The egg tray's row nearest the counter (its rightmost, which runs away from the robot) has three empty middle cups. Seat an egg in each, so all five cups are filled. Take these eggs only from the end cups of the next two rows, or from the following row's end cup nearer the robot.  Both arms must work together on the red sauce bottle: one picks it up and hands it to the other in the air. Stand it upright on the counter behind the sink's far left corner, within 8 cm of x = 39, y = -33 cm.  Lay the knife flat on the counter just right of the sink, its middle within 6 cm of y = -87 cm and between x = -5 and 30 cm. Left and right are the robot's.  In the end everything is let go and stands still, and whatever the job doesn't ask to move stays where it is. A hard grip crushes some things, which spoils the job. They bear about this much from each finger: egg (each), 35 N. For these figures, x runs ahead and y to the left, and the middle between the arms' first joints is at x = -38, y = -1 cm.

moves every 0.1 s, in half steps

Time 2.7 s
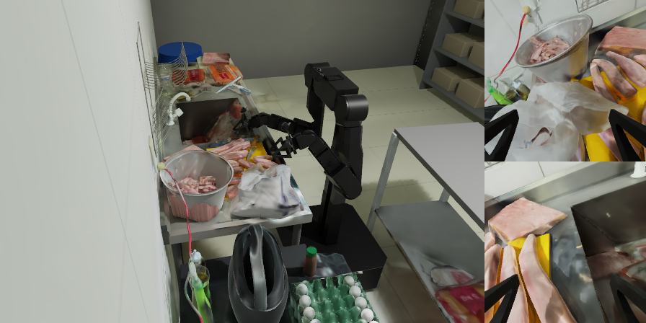C536 R485764692409536481492530595099e600778714 L528727583408535484497534594099e622768568

L511496478508494500500
L520488451516488501500
L533478417522480502500
L544476399526476501500
L556476383527470499500
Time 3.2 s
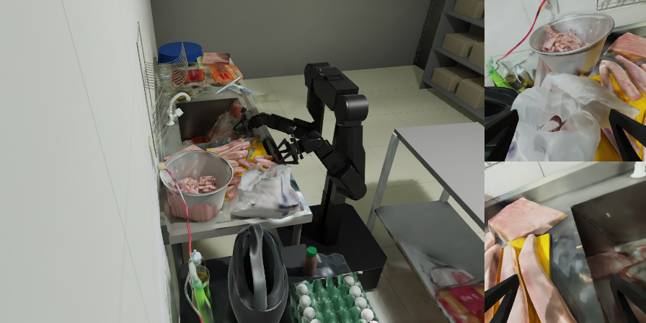C536 R485764692409536481492530595099e600778714 L534724568410539481486514598099e627765564

L558482381527468497500
L565496374524466491500e572448443
L568506371523466484500e584434435
L573524366516468471500
L572526370516466472500
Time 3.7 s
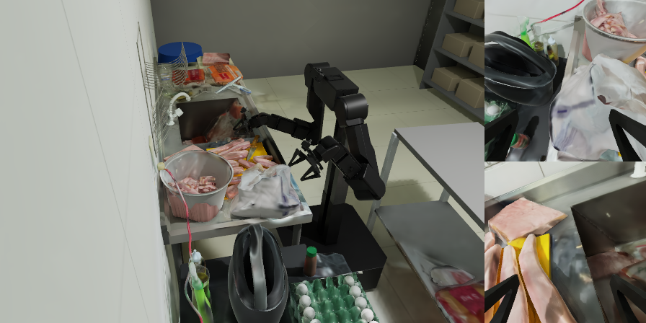C536 R485764692409536481492530595099e600778714 L550725540423556469462498592099e643753552

L574536370518466471500e576432464
L574538372518466471500e579420459
L577542368510464469500
L573546376512462478500
L573558380514456482493e542458492
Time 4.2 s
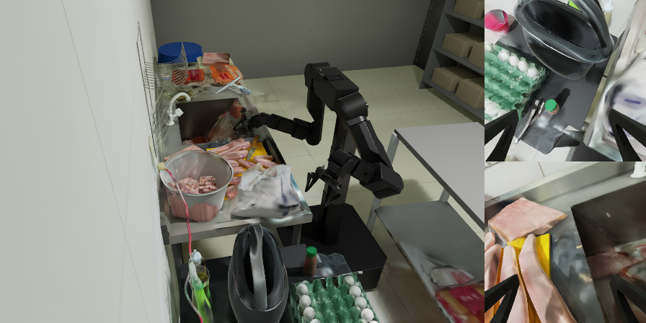C536 R485764692409536481492530595099e600778714 L567735512447574459436497577097e656741547

L573564378511452486493e540452485
L570568383505454485489
L568570383504450491494
L562580390505448497488
L560586393502446500492e487502491
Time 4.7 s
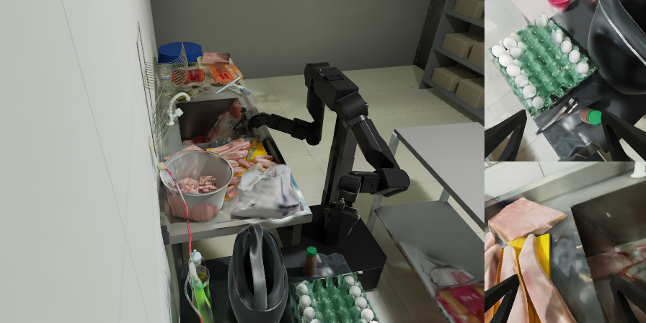C536 R485764692409536481492530595099e600778714 L583751484473578443410502544078e659737545

L557590399502444502486e475510491
L560592402502446498491
L549574408500452502489
L546568421502458502495
L537556446502468500494
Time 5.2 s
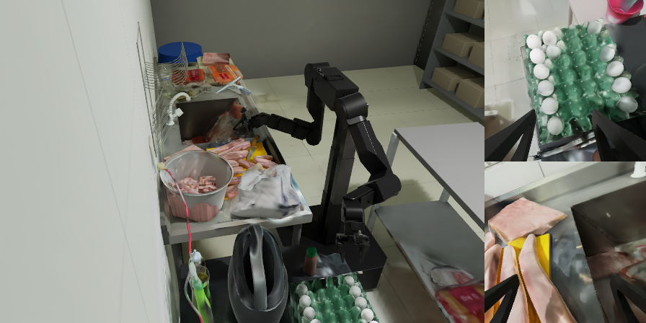C536 R485764692409536481492530595099e600778714 L594768462496576436400500507060e651740543

L527544465502476500500
L514522482502488500500
L507510493502494500500
L503502496
hold
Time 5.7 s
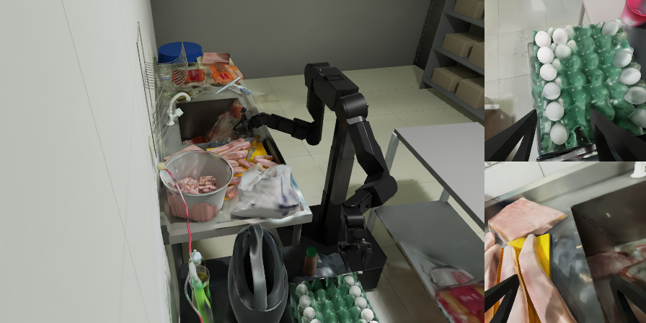C536 R485764692409536481492530595099e600778714 L596772459501577436400501500058e648742543

hold
hold
hold
hold
hold
L507510485
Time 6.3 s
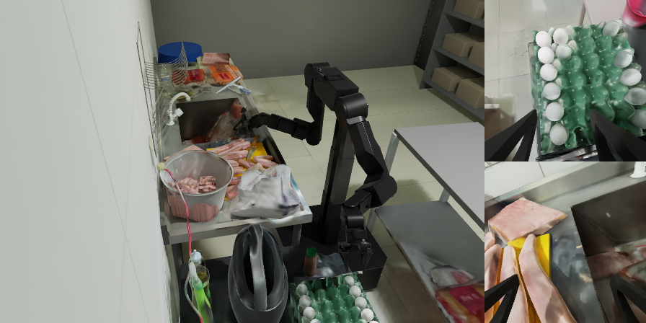C536 R485764692409536481492530595099e600778714 L596772458501577436400501499058e647742543

L514522470498498500500
L529542447500492500500
L536554430500490502500
L546564423502488500500
L548560420502488500500
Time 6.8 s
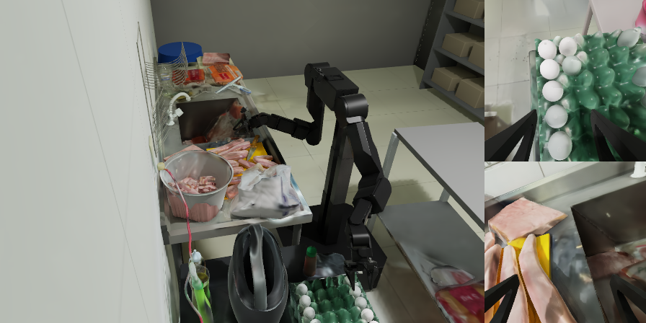C536 R485764692409536481492530595099e600778714 L601784444503574433400500496058e640742540

L541558435502490498500
L538560452504490499500
L524556480504494499500
L517546497504496499500
L508522502
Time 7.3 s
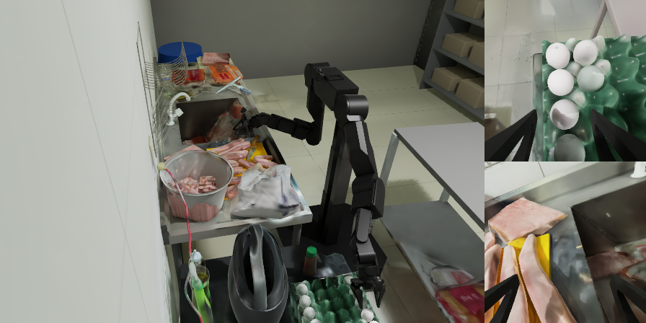C536 R485764692409536481492530595099e600778714 L607795436506574433400501492058e632738535

L502508500
hold
hold
hold
hold
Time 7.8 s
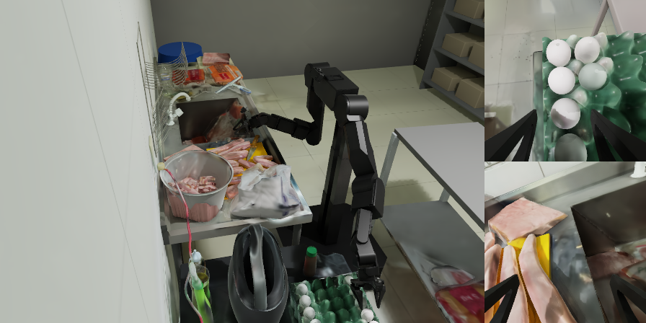C536 R485764692409536481492530595099e600778714 L607795436506575434400501492058e632738535

hold
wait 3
L498506498
L498516498
L500528500
L504536503
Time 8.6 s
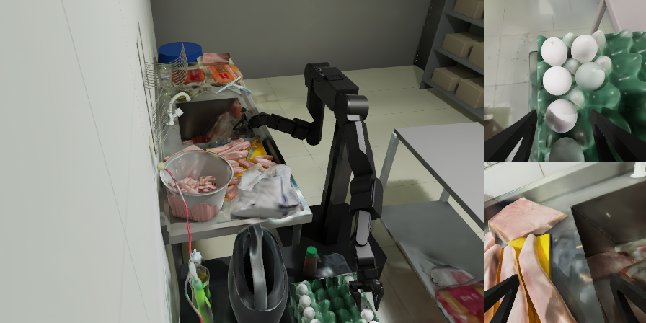C536 R485764692409536481492530595099e600778714 L606798435505574433400500493058e630738535

L506534503
L506530503
L506520503
L506512501
L504504499
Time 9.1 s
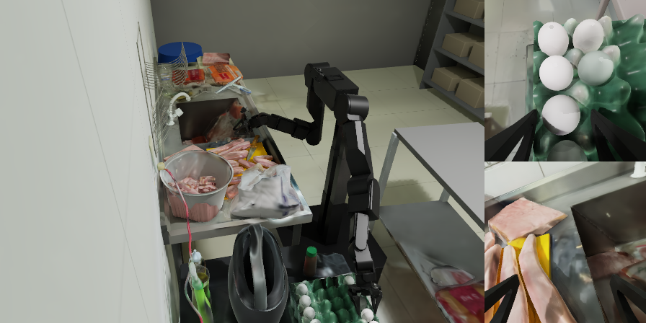C536 R485764692409536481492530595099e600778714 L606804436505575434400500492058e627738534

hold
L502498498
L502496498
L502498498
L502496498
L502498498500500500495
L502498498500500500495
L502498500500500500492
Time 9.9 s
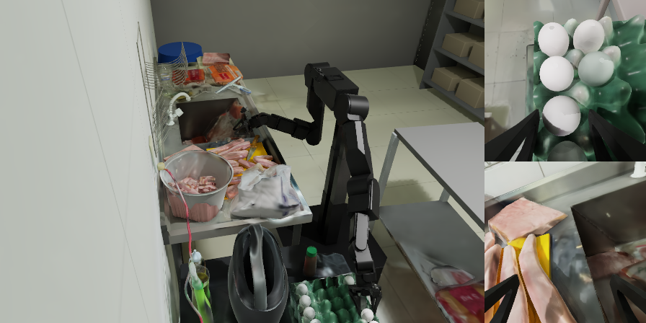C536 R485764692409536481492530595099e600778714 L606803435505575434400500492052e627737534

L502500500500500500492
L500502500500500500492
L500502502500500500492
L502502502500500500492
L500502502500500500492
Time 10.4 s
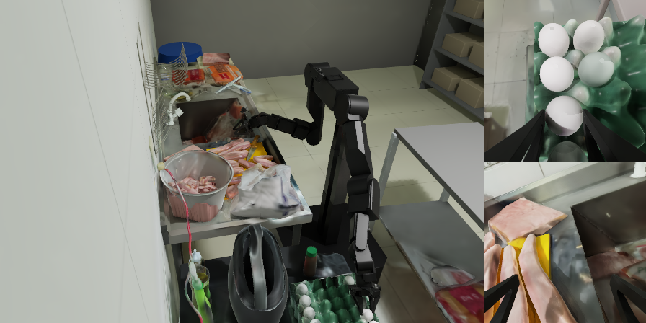C536 R485764692409536481492530595099e600778714 L606803435505575434400500492040e627737534

L498502502500500500495
L496500499500500500495
L498488500500500500506
L502476498
L497450493
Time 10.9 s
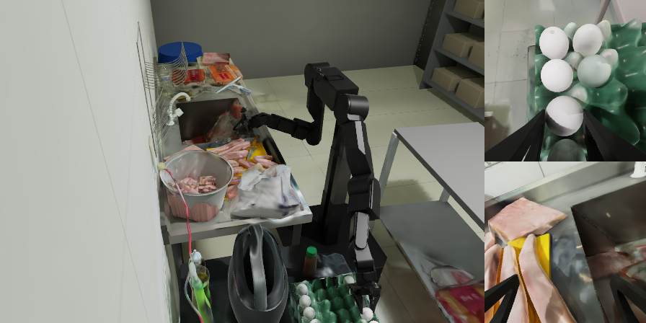C536 R485764692409536481492530595099e600778714 L606801435506575435400500491040e628737534

L499440494
L491414496
L484396497
L450412515492504500500
L420438535492502500500
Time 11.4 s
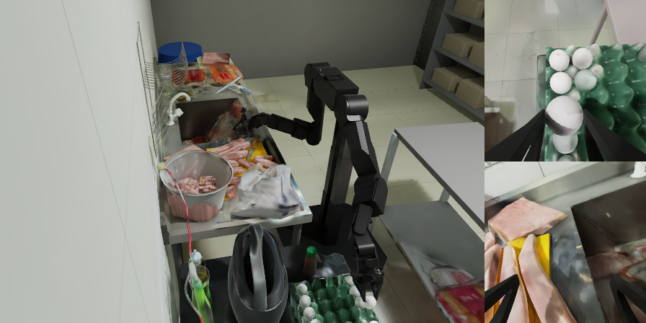C536 R485764692409536481492530595099e600778714 L604784438509575435401502488040e634738536

L389474556495502503500
L384506571
L378506570501502506500
L386494563
L384492561497502506500
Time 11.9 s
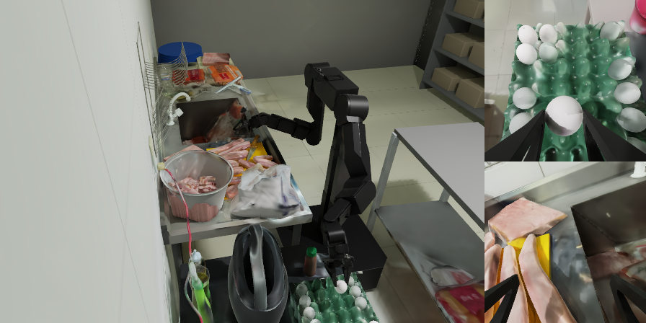C536 R485764692409536481492530595099e600778714 L581783453511575434401502486040e624746540

L385498565497502504500
L399516558499502504500
L417528547
L456536526
L484542509
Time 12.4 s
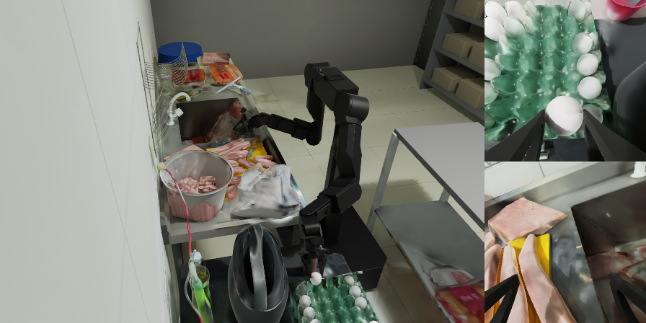C536 R485764692409536481492530595099e600778714 L563788464509573432401500487040e612751545

L502532502
L499518504506496501500
L495504503
L494502501
L496502501
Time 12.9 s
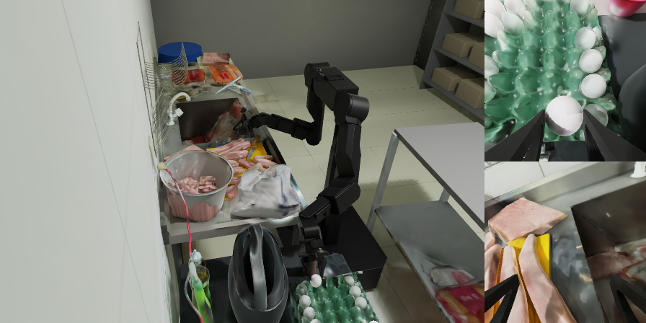C536 R485764692409536481492530595099e600778714 L563790464510574433401501487040e611752545

L496502501
L496502501
hold
L500504502
hold
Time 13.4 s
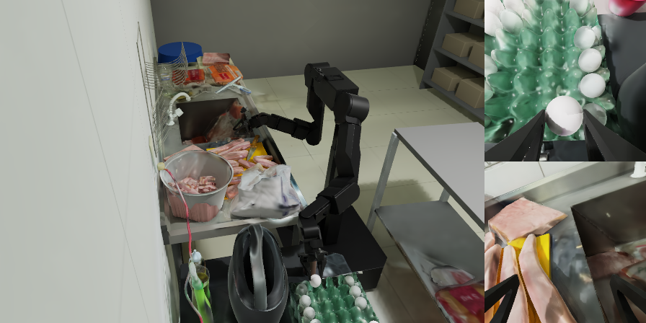C536 R485764692409536481492530595099e600778714 L563791464510574434401501486040e611752545

hold
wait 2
L500512502
L499524506
L500538508
L501542506
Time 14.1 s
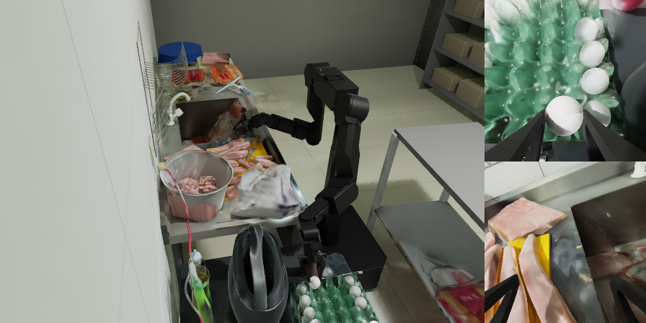C536 R485764692409536481492530595099e600778714 L563796465509574434401500486040e610753547

L504540503
L502536502
L502530502
L500526502
L500516500
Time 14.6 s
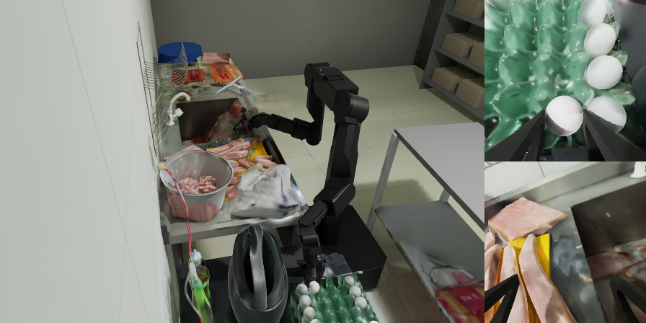C536 R485764692409536481492530595099e600778714 L563803465510574434401500486040e608755549

L500510500
L500506500
L502506502
L502506502
L502506502
L502506502
L502506502
L502506502500500498514
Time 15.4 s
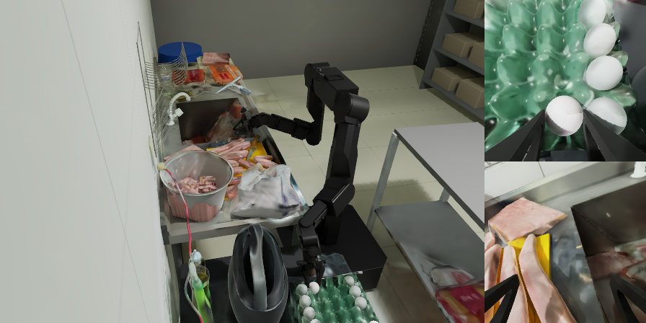C536 R485764692409536481492530595099e600778714 L563803465510574434401500486041e607755549

L502504502500500498507
L500504502
L498494498
L498494498
L498494498
L498494498
L498482498
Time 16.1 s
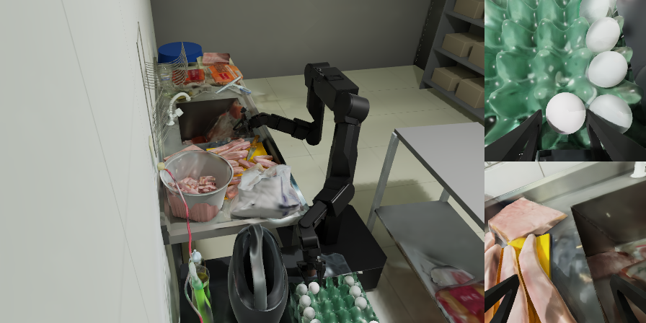C536 R485764692409536481492530595099e600778714 L563805466510575435401501485047e607755549

L498472498
L499450494
L499436494
L518416481496502501500
L537414477500502500500
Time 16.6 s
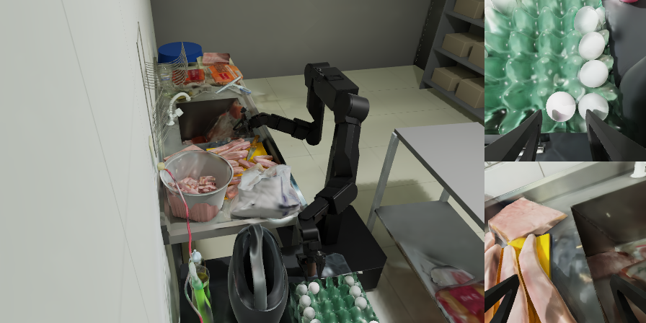C536 R485764692409536481492530595099e600778714 L563794466509578438401499485047e611752546

L575442460504500499500
L595472451508500500500
L617500454514496501507
L621504453516496499507
L622502451519496498508
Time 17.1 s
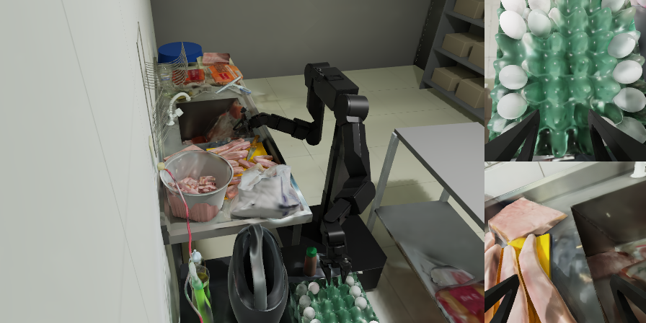C536 R485764692409536481492530595099e600778714 L583789456505585448401498487053e626745540

L624502449517494497500
L612514457515494497500
L598526466515494497500
L562536484509494498500
L540538496503494496500
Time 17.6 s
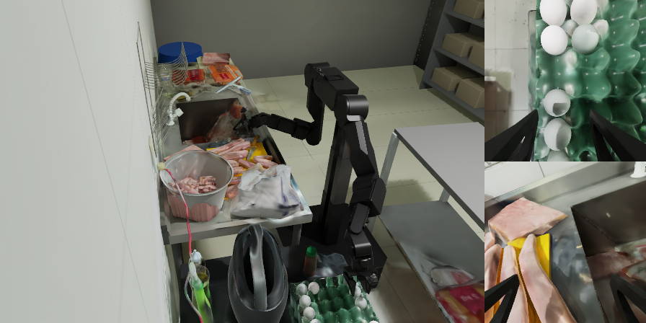C536 R485764692409536481492530595099e600778714 L602793448506590456401499484055e633738535

L516526503
L509514504
L507508504
L506508503
L506508503
L507508504
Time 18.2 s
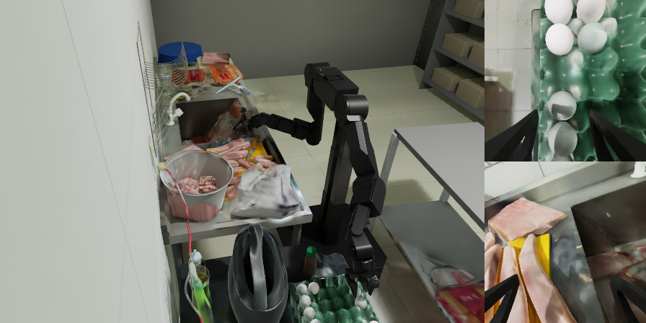C536 R485764692409536481492530595099e600778714 L603794448507590456401500484055e633738535

L506506503
L502504502
hold
hold
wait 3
L502510498
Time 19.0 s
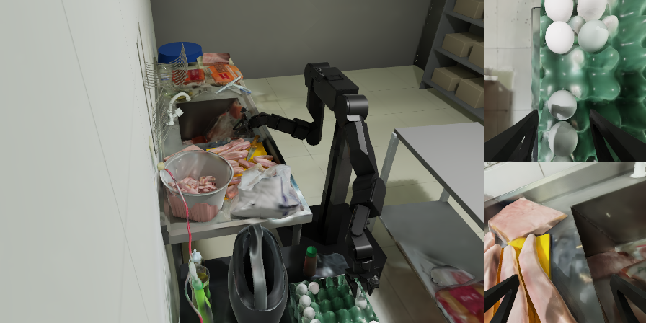C536 R485764692409536481492530595099e600778714 L603795448507590456401500484055e633739536

L502520498
L504532503
L499538504
L495532503
L497528504
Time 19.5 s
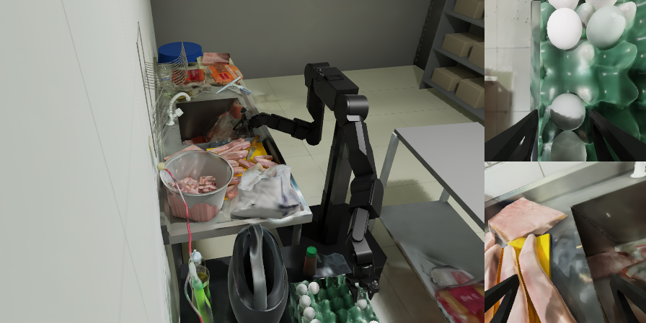C536 R485764692409536481492530595099e600778714 L605802448508590456401501483055e631740536

L496518501
L494512501
L494504499
L494500501
L494498499
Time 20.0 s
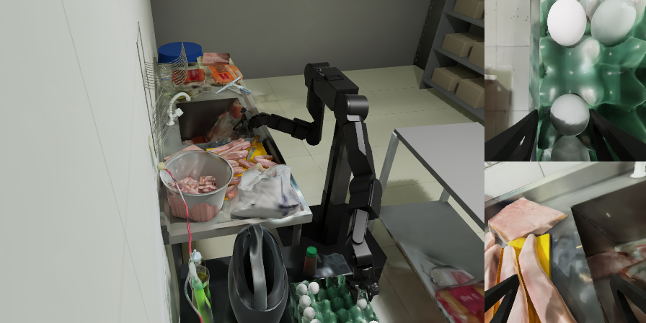C536 R485764692409536481492530595099e600778714 L605804448508590457401501483055e630740536

L492496498
L492496498
L494498499
L496498499500500500495
L498498500500500500495
L498498500500500500492
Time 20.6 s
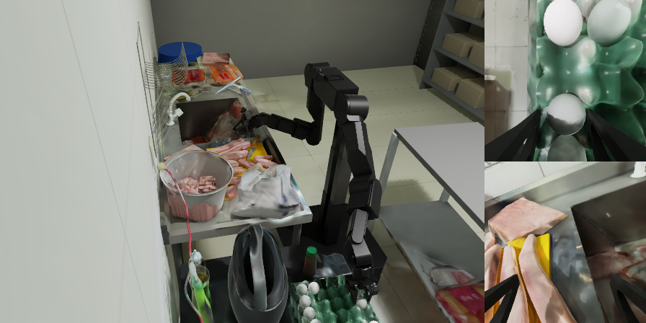C536 R485764692409536481492530595099e600778714 L605804448508590457401500483050e630740536

L500498498500500500492
L498498498500500500492
L500498498500500500492
L504500499500500500492
L504500501500500498492
